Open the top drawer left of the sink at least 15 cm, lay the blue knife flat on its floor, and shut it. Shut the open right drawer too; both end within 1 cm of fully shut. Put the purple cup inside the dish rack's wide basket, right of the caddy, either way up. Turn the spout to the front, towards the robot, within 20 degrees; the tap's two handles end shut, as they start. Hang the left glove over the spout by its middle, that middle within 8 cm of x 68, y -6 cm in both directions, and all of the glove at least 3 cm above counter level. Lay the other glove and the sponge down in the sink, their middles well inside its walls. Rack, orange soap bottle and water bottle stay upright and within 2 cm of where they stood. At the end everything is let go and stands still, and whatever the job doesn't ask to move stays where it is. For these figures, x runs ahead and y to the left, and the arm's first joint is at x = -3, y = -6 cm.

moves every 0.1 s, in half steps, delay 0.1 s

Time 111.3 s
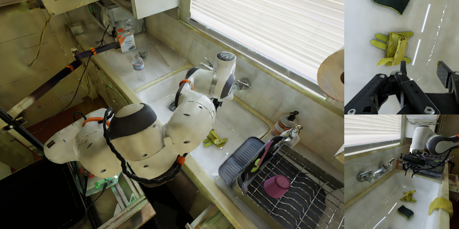C552 R558683406511599508563486576049e481597304

R503502501
R504502503
R502504504
R502504504
R502504504
R502504504
R500504504
R500504504
R500504504
R500504504
R500504504
R501502502
R501502502
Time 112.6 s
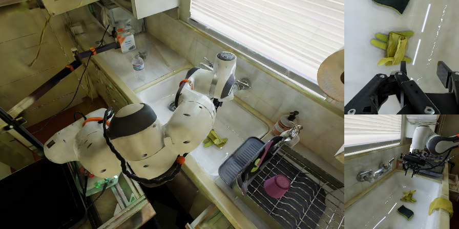C552 R558683406511599508563486576049e481597304

hold
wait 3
R481472535499492498500
R463446571497484499500
R441422601496476497500
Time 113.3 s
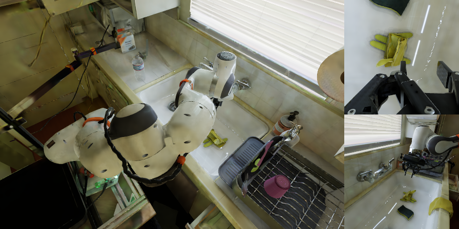C552 R557682408511599509562486577049e481597305

R429406613495472498500
R427400612492472497500
R430400604491472495500
R434400600491474495500
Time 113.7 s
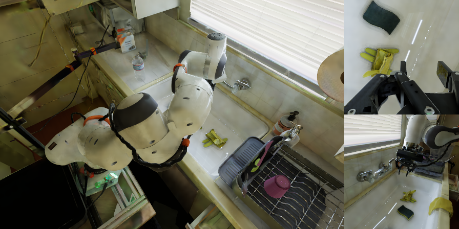C552 R547671426510599511551485585049e483594314

R436402599491474495500
R439402600491468495500
R442402602490464494500
R466416596491472495500
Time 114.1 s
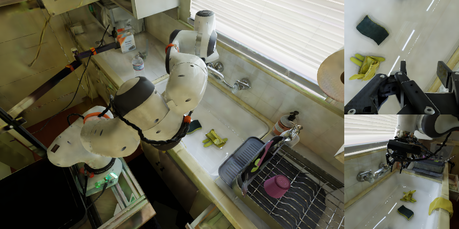C552 R537657444511599511538486592049e484591325

R490432587494484496500
R512444581496492495500
R518464553
R537486546
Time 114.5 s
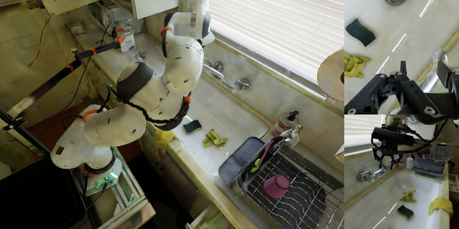C552 R533648459512599511528486595049e484590339

R552502544498500496500
R562512546
R550532536
R537552527
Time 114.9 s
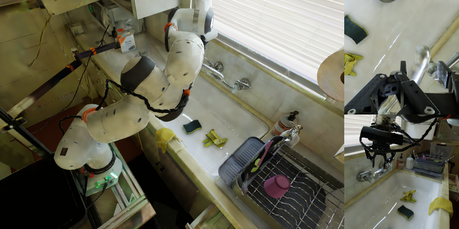C552 R538649467513599511528486595049e484592348

R525560515
R519558507
R516544506
R511534504
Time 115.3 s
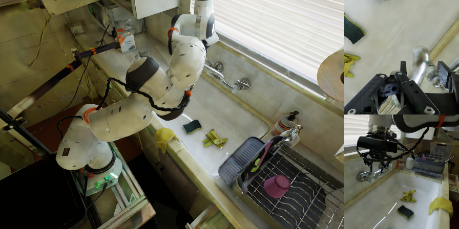C552 R541657469512599509528488595049e486596352

R506524504
R504518505
R497512484501484493500
R492508464498470492500
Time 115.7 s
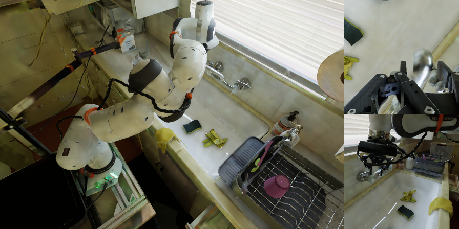C552 R541661469512599509528488595049e487597351

R489504443498456492500
R487498431498450490500
R490496423496448491500
R491498420495448489500
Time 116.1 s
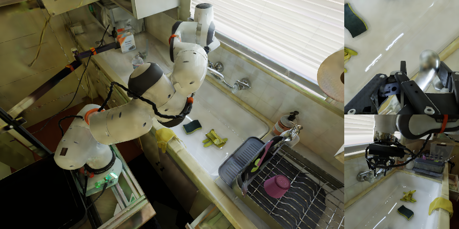C552 R540662465511599510512489599049e488597346

R496498422495446489500
R501500422495446489500
R506500424495446489500
R510500427497446488500
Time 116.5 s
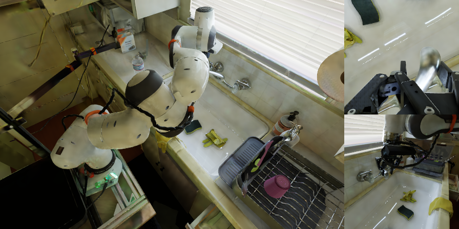C552 R539661453511599509483493598049e487596335

R515500429497446488500
R519500432498446490500
R524498433496446491500
R527498436496446491500
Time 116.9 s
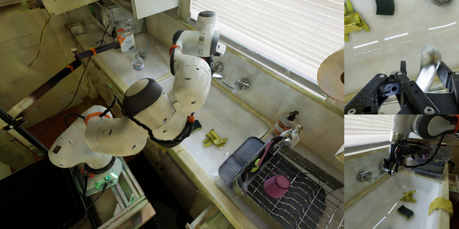C552 R542661444512599509458496591049e487596327

R533498438496446491500
R535498439495446489500
R524496453496460491500
R513496467497476493500
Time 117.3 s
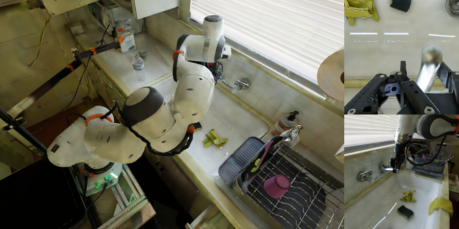C552 R547662437512599511436499577049e487598321

R489452481497488495500
R471408490497492495500
R443380474492488502540
R422370457486482509540
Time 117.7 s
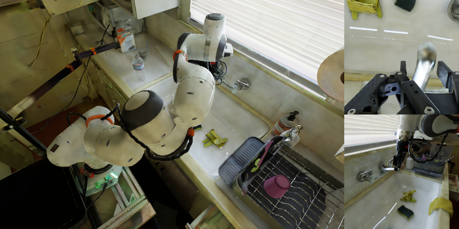C552 R546656436512599512431500572050e487598319

R441406455487484506537
R469444462489490501528
R489476472492496497519
R497492479495498498510
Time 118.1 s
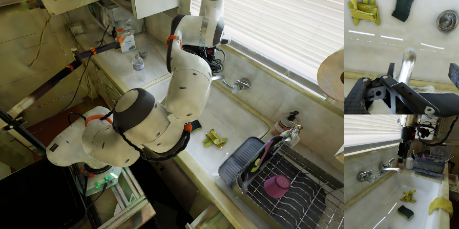C552 R538643433508599509426500567083e484594318

R498494481
R498494481
R499492483
R497494488
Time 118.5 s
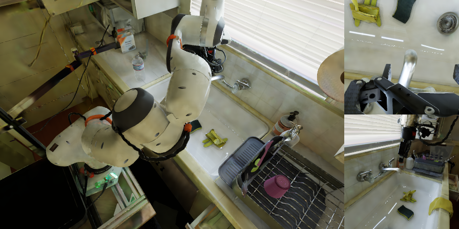C552 R538643431507599508426500567088e484593318

R497494493
R496496497
hold
hold
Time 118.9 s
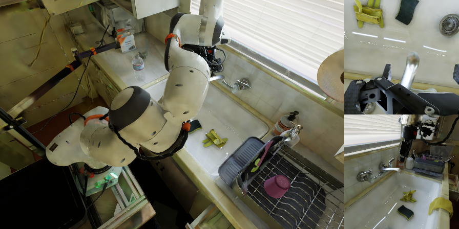C552 R538643430508599507426502567088e483592317

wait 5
R499500503
R498504501501498502500e504504498
R496510491501492502500e501506488
R490520474498482501500e496506473
R483534455496470502500e491508453
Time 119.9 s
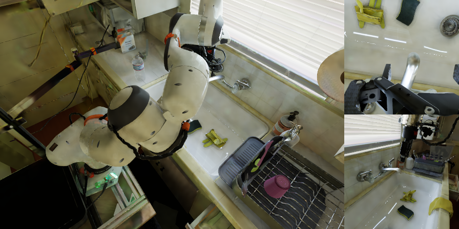C552 R537643429508599506424503566088e482591316

R475544439496460502500e484510434
R465554426496450502500e477514418
R453562418498442501500e468516404
R440568411498436501500e459518394
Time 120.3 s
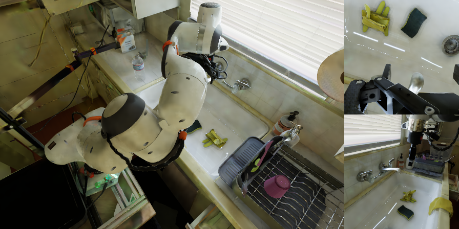C552 R534649419507600502413505550088e479591309

R428572408501430502500e447520388
R416572407501426502500e437520386
R405572408501422502500e426522387
R396572410503420501500e417522391
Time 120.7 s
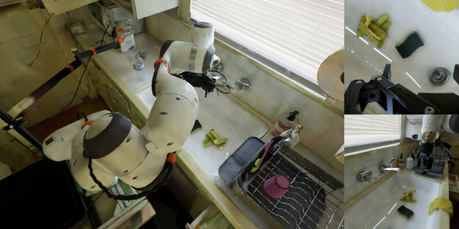C552 R525660403504600499402504518088e472593295

R390570417504420503500e411522396
R387566425505422502500e406522403
R387560434505426502500e404522413
R389554444507432501500e404520424
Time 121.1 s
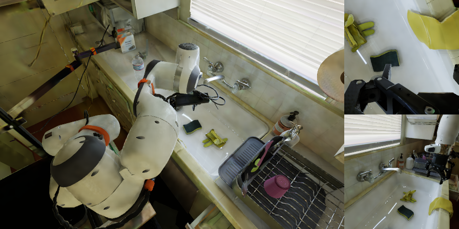C552 R509671388501600497402500479088e459594281

R396548454507436501500e407520434
R407540467509444500500e414518445
R423530477509452500500e426518455
R441520488508462498500e442516466
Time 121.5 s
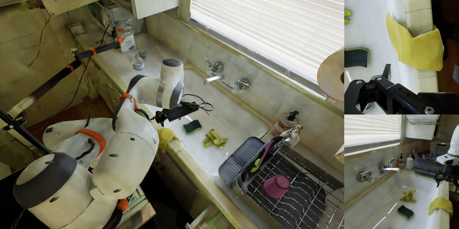C552 R494680378499600496413497450088e447595272

R462508500510474498500e459514475
R482498509509484496500e475512485
R496492515509490496500
R506488517509494496500
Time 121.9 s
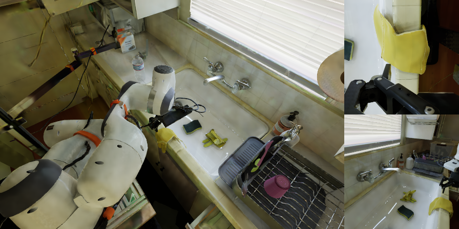C552 R487684375497600496420496440088e441596269

R509486518508496494500
R510486517508496494500
R510486517508498494500
R509490514507498497500
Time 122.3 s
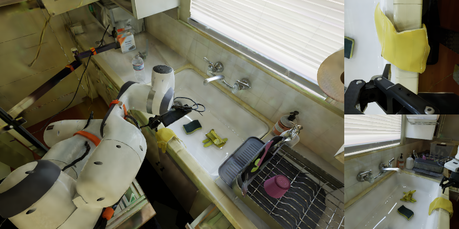C552 R487683376498600498421497439088e440596269

R506494508
R504498503
hold
hold
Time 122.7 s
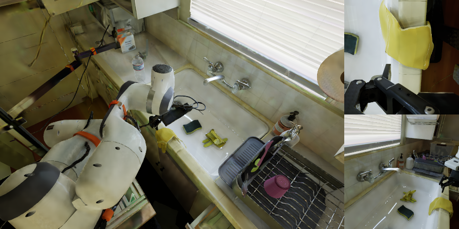C552 R487682377499600500421499438088e440597268

hold
hold
hold
R504532498
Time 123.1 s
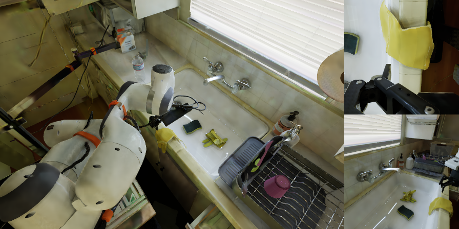C552 R487682377499600501421500438088e440598268

R506560495
R506578493
R504590494
R505592496
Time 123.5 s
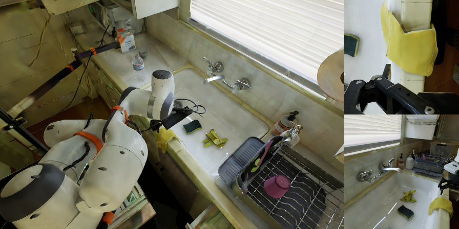C552 R488689377500600502422501437088e441598268

R504584498
R502574499496504500500
R503560501494504501500
R503550501494506501500e537490522
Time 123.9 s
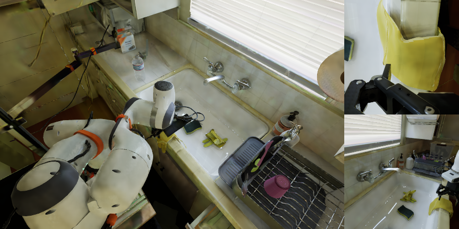C552 R488699376500600503423502437088e443599269

R503540501494506501500e534492520
R504534500496506500500
R507528501496506500500
R506524499496506500500
